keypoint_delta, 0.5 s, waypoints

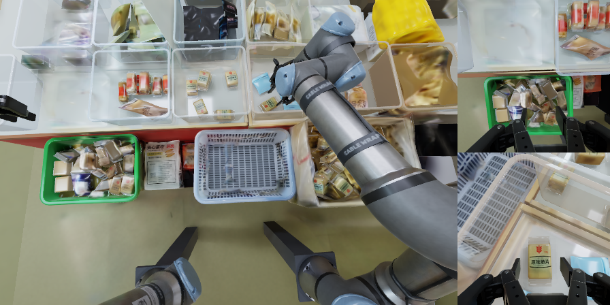R 213 659 352, -30 94 -17, -51 0 86, 63. L -559 456 176, 0 100 0, 100 0 6, 47. Camera 728, 3 98 17, 100 -3 0

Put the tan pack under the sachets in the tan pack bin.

R496500496502499495499500504 L500500500496500500504500500
